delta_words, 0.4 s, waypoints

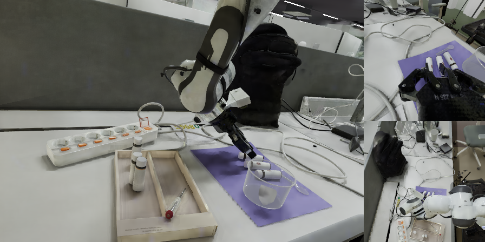R 277 308 642, 80 60 -7, -7 -2 -100, 42. Camera 350, 6 36 93, 98 -18 0

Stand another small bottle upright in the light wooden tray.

R left 1 down 22 away 9 tipaway 1 close 1
